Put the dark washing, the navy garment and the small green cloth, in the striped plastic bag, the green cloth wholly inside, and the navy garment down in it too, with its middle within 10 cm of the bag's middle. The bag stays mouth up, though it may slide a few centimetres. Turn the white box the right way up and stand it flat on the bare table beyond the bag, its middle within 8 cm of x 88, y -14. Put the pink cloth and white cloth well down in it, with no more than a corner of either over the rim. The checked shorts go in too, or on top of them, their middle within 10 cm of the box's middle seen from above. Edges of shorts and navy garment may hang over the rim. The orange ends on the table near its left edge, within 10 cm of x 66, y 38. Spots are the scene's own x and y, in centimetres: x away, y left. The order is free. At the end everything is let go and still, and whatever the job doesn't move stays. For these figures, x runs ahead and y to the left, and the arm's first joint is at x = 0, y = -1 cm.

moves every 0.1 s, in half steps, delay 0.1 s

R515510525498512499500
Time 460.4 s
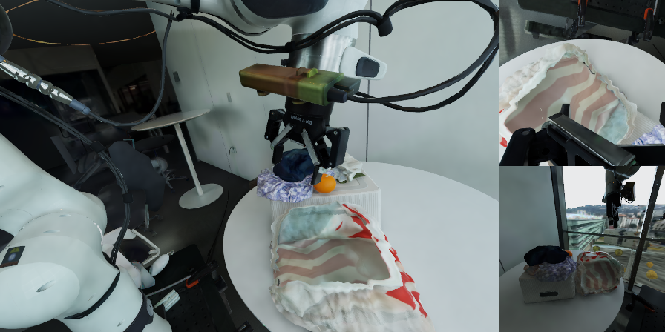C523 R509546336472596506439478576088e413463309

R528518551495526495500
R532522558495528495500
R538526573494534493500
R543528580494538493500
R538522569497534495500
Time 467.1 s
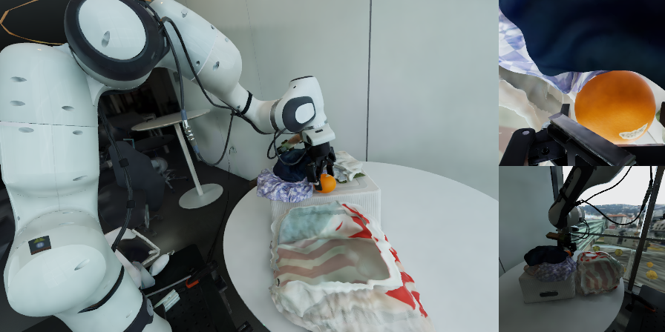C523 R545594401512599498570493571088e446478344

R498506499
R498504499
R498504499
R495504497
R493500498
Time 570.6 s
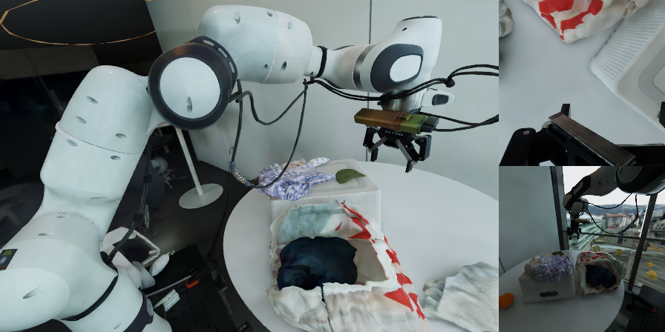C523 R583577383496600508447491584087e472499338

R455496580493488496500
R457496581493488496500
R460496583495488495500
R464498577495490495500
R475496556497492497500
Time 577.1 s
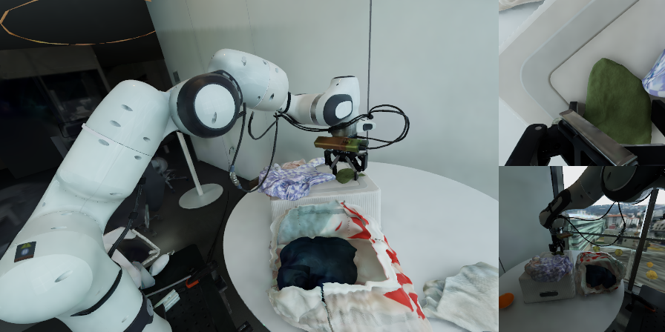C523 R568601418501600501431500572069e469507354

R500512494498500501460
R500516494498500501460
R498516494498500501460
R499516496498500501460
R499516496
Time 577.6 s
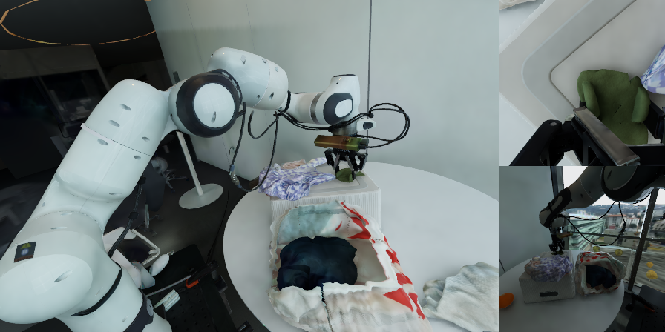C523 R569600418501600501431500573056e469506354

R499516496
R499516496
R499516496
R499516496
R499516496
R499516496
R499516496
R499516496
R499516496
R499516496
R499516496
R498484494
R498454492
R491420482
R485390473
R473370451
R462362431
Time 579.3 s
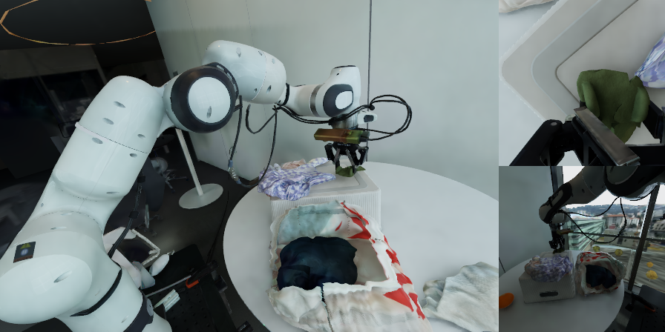C523 R569592417501600501431500573055e468503352

R461402438
R465440453
R472476472
R479496485
R485502489
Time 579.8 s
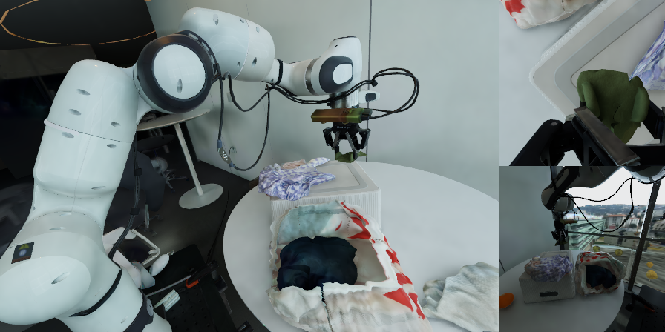C523 R566577410501600501431500573055e462493347

R490498492
R493492496
R495488497
R498490499
R499494498
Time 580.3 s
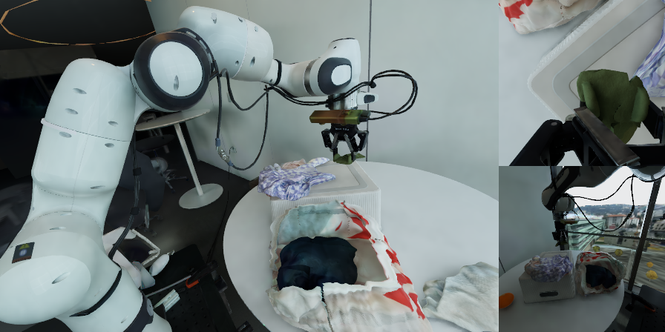C523 R564577409500600501431500573055e462492347

hold
R501504498
R504504499
R504502499
R504502501
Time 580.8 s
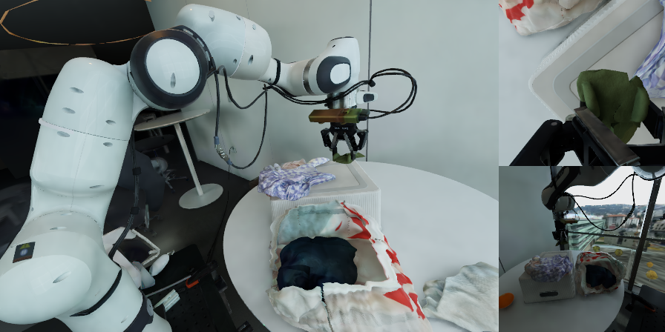C523 R564577408500600500431500573055e461491347

R504502501
R502502501
R502502501
R504502501
R504502501
R502502501
R502500501
R503502503
R503502503
R503500503
R495502474500504500490
R488502445500508500490
R479502419500510500490
R468500401502514499490
R460494393502514501490
R451492393502514501490
R448492396504514501490
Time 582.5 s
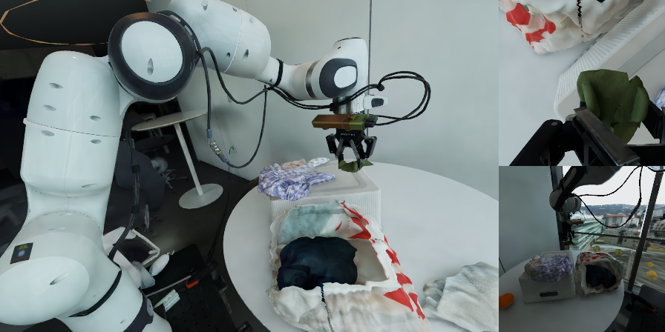C523 R563579394500600498436501577055e458486342

R447494398504514499490
R447496398504514499490
R447496400504512499490
R447496400506512498490
R450494402506512498490
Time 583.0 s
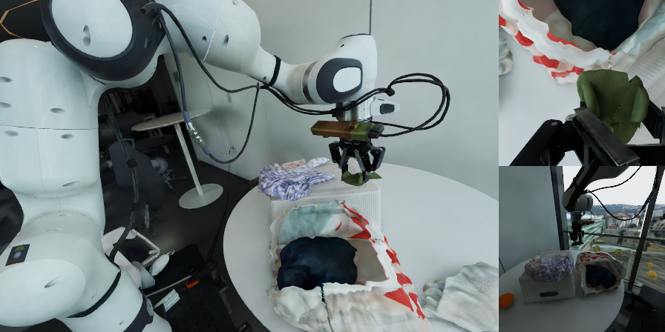C523 R558579376500600498443502582055e451478335

R450494402506512498490
R452494401506514498490
R452494403506514498490
R453498405504514499490
R454500404503512497490
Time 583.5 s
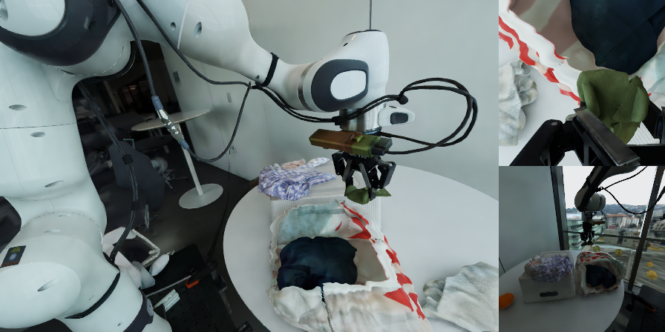C523 R552580358499600498450501587055e444473328

R457502414503512497490
R460518417503512497490
R461532423503512497490
R469530444503508497490
R475548459503504497490
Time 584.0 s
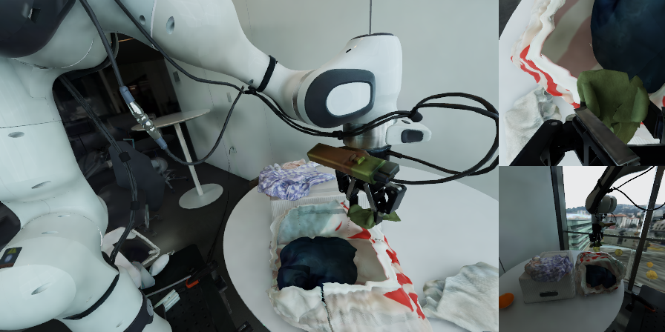C523 R547583342499600498457501590055e440470323

R481562474
R485562481
R491576488
R497586495
R499594498
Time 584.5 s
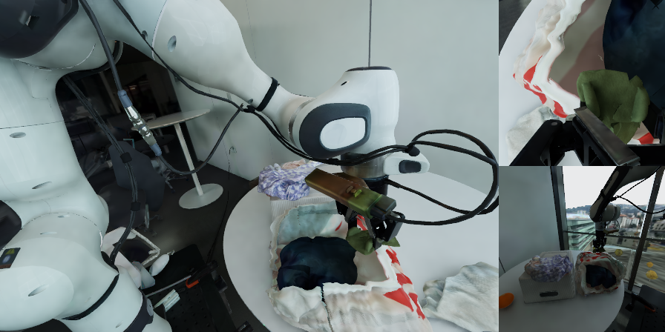C523 R544595337500600498458502591055e442471323

R502600501506502498490
R502600501506502498490
R503600503506502498490
R503592503506502498490
R503582503506504498490
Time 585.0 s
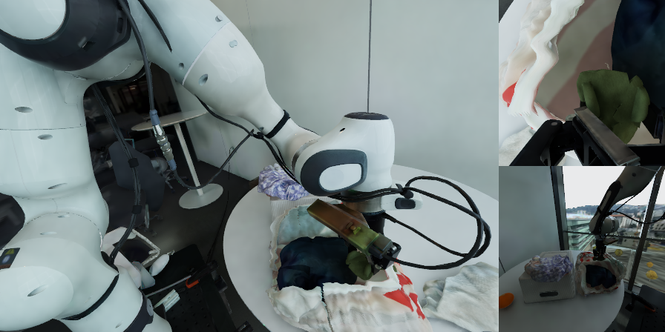C523 R544615336500600498457502590055e451476327

R503570503506504498490
R505556503506504498490
R505538503506502498490
R507528504506502498490
R509522504506502498490
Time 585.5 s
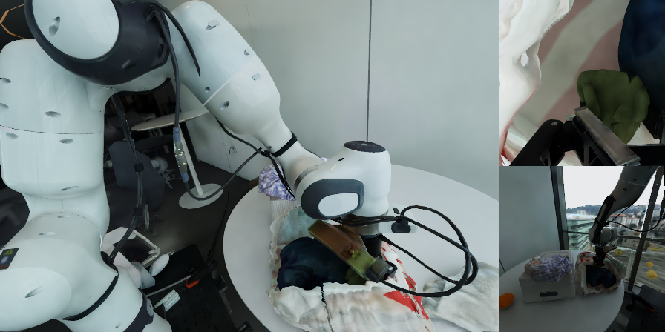C523 R543625336499600498457502590055e457481329

R510520506506504498490
R508520506506504498490
R508522506506504498490
R508522508506502498490
R508522506506502498490
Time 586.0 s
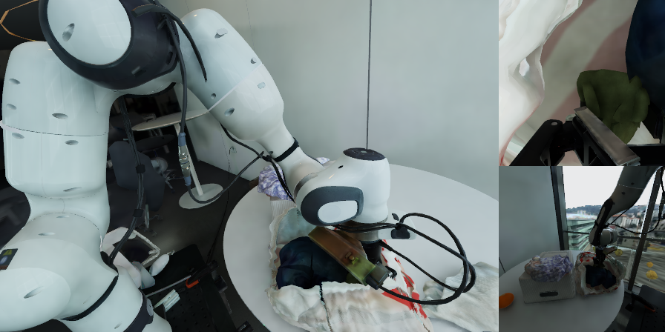C523 R543629336500600498457502590055e459483330

R510516506506504498522
R510508506506504498522
R512502505506504498522
R512500505506504498515
R510500506506504498506
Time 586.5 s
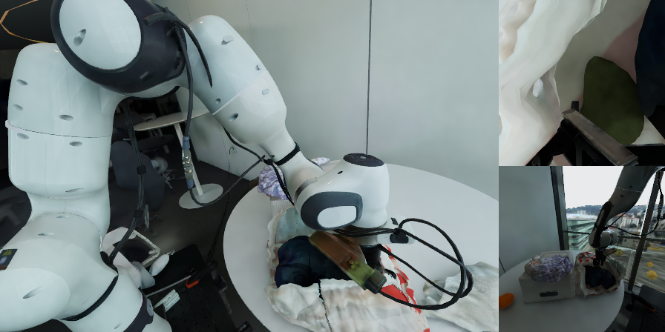C523 R543631336500600498457502590074e461484330

R510500506506502498500
R509500504
R507500502
hold
hold
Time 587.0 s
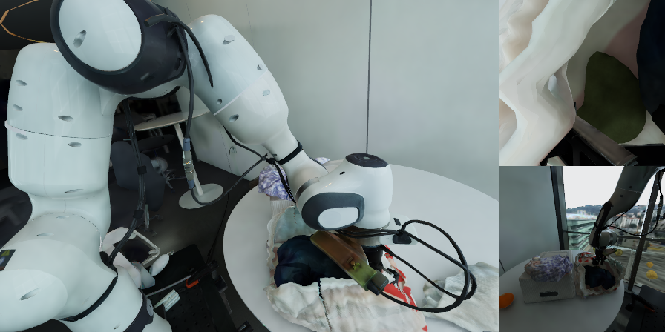C523 R544631337500600500458500591077e461484329

hold
hold
hold
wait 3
R498454501
R498408499
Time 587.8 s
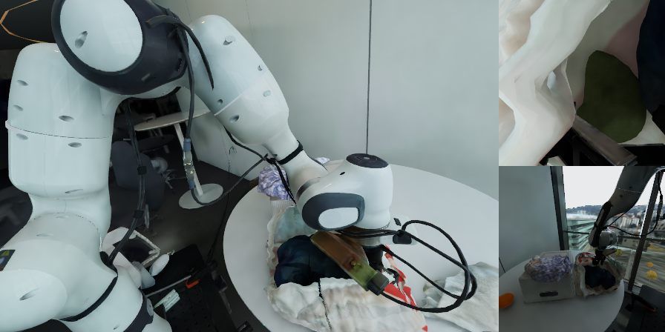C523 R545631337501600500458500591077e460483329

R496364499
R489334497
R480320495
R476322494495504505500
R471332499495504505500
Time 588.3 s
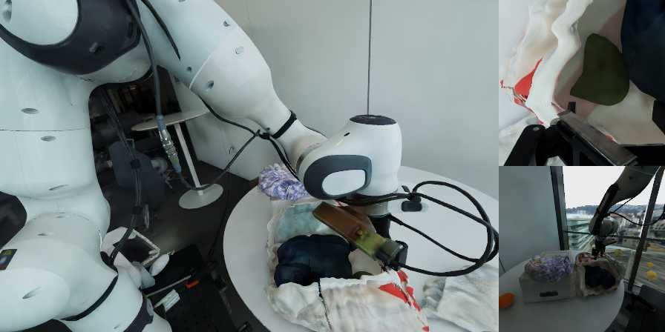C523 R547609338502600502457499590077e451476326

R469344506495504505500
R465364524495502503500
R460380537495502503500
R456406555493500504500
R454426563493500504500
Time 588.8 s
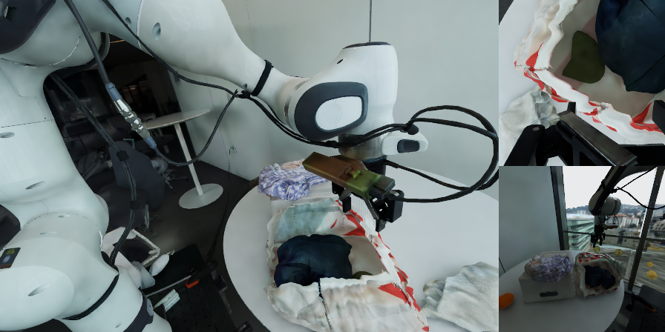C523 R545583343502600503456498590077e437468321

R456444563493500504500
R457458565493500504500
R457464565493500504500
R458464569493500504500
R466470544490502503500
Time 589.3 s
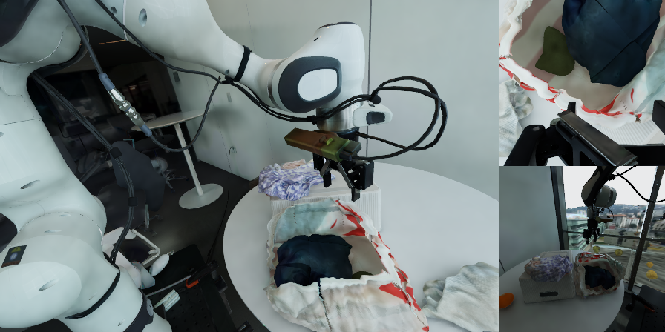C523 R539574358501600504453497588077e431467322

R466470546490502503500
R465468548492500502500
R460466562492500502500
R466470544492502502500
R465468548492502502506
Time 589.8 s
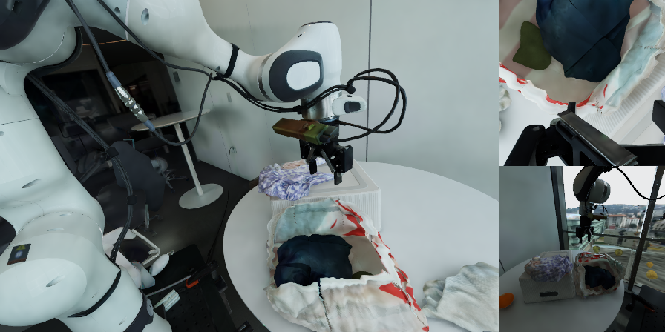C523 R535570372501600504451497587077e430466323

R466468550492502502506
R464464561492500502500
R470470543492502500500
R469470547490502501500
R469472549490502501500
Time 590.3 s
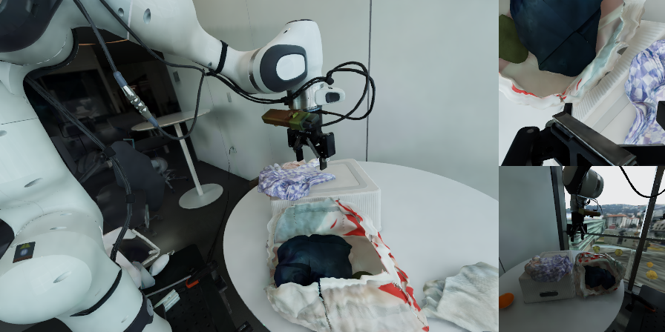C523 R529566386501600504448497586083e428466325

R466468560490500501500
R474476544490502501500
R477476547490502501500
R478478551490502503500
R477476564490500503500
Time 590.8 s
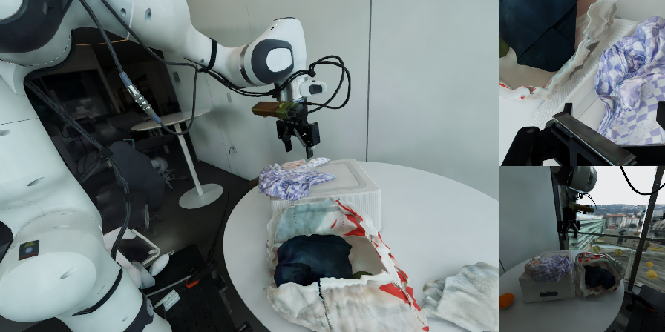C523 R524561398501600504446497584083e428467327

R482482548490502501500
R481480553490502501500
R479478555490502501500
R481476561490502501500
R485480547490502501500
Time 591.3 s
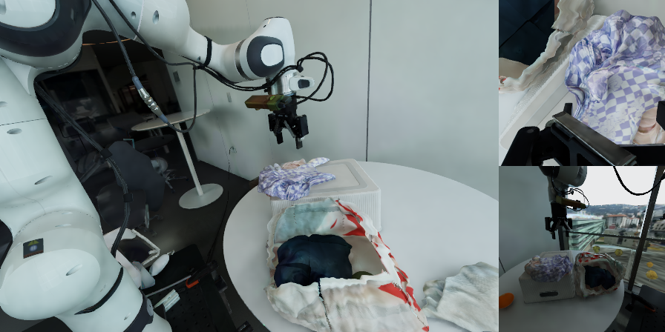C523 R519557412500600504443497582083e429468331

R488482540489504499504
R492486533489504499505
R492486527489504499500
R491488523489504499500
R494490518489504499500
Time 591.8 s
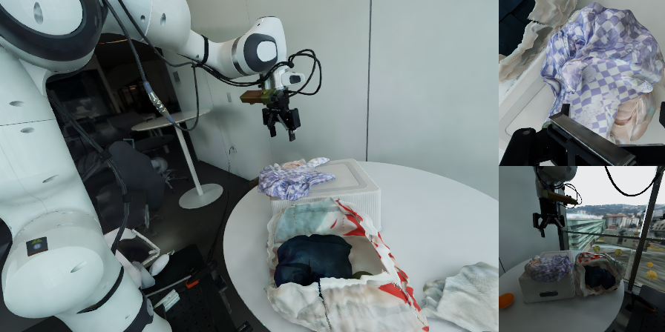C523 R516554420500600504442497582087e431469334

R495492512489504499500
R498492507491504498500
R497492505491506498500
R497492505489506499500
R495494505490506501500
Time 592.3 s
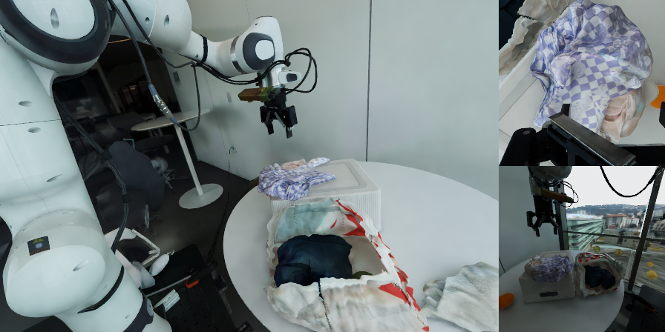C523 R515553425500600504441496581087e432470336

R498496501489506499500
R501498496489506499500
R501498489489506499500
R501498487491506498500
R501498487491506498500
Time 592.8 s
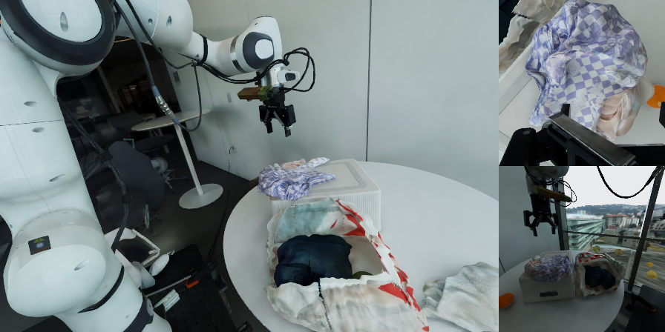C523 R515552427500600504441496581087e432470337

R501498487491506498500
R499498490491504498500
R500498494494502500500
hold
hold
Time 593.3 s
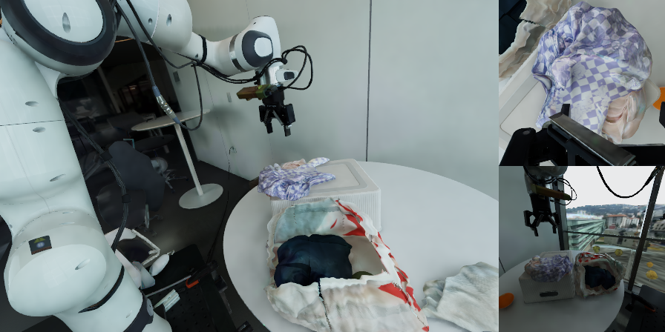C523 R514552425500600500443500582087e432470338

R504502499
hold
hold
hold
hold
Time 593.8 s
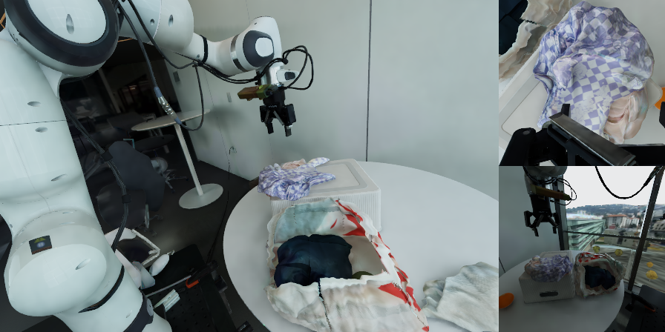C523 R515552425500600499443501582087e434471339

hold
R522518496
R546536492502496499500
R568552491
R585562492502492499500
R592566497504492499500
R593564501504492499500
R587568502504492499500
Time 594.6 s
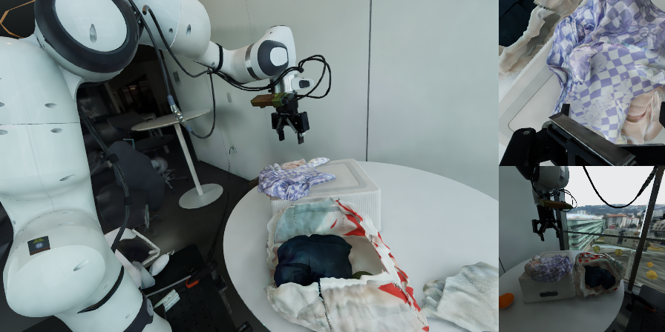C523 R525561422499600498442501582087e439474342

R580572504506492498500
R566564508506492498500
R546572509506494498500
R530580511506496498500
R517566510506496498500
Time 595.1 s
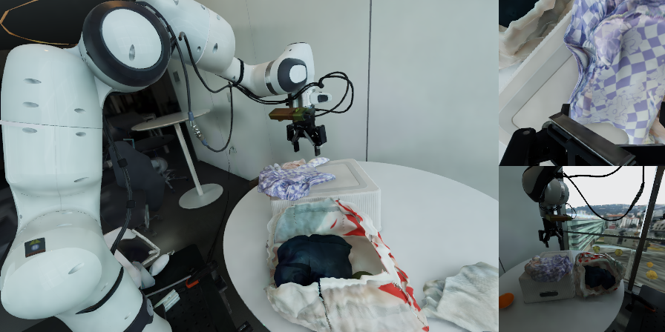C523 R537574421499600497440502580087e447480346

R510572508506496498500
R507572504506498498500
R503570503506498498500
R502564499506498498500
R500554500506498498500
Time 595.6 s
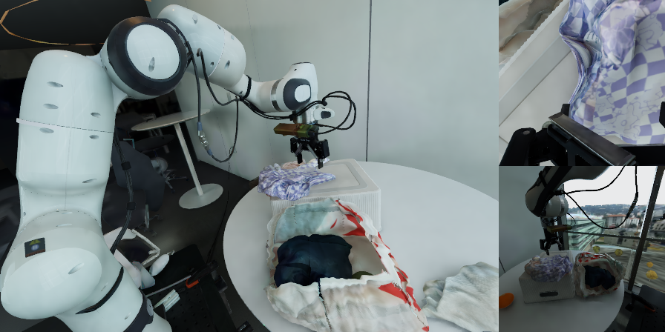C523 R538588422499600497440502580087e451485350

R499544498508498498500
R499534498507498496500
R499526496506498498500
R497522497506498498500
R497524497506498498500
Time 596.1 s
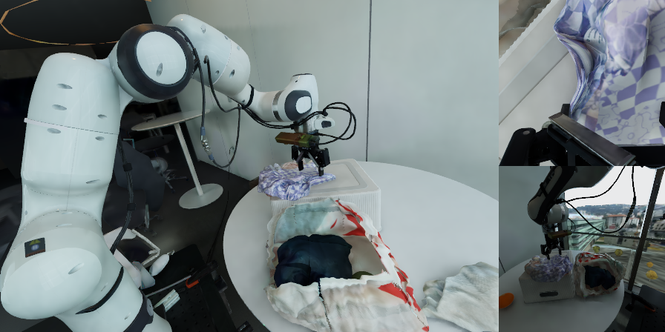C523 R539594422500600498440502580087e453486351

R497528497506498498500
R497534497
R497534495
R497532495504498499460
R497530495504498499460
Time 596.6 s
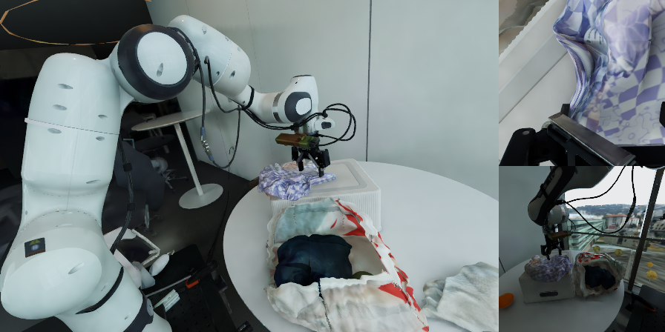C523 R539595423500600498440502580085e453486351

R496530493504498501460
R496536486502500501460
R499540482502500501460
R499544480501500502460
R498546478501500502460
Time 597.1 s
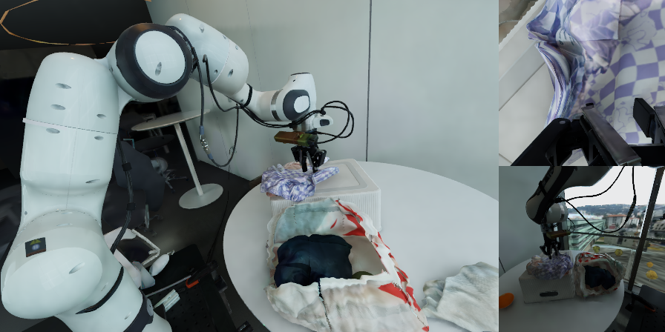C523 R539592425502600500439501579039e452486351

R496550476501500504466
R495550474501500504476
R495550474501500504486
R495548474501500504490
R496548476501500504490
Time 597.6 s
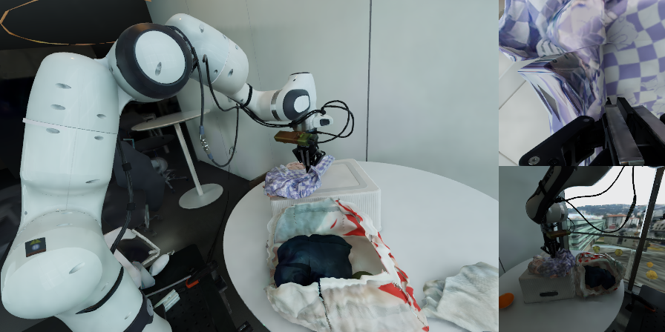C523 R539592425502600500439501579010e452486351

R496548476501500504490
R496548476
R496548476
R496548476
R496548476
R496548476
R496548476
R496548476
R496548476
R496548476
R496548476
R496548476
R496548476
R496518476
R496488476
R495456474
R495424474
R498390476
R497366480
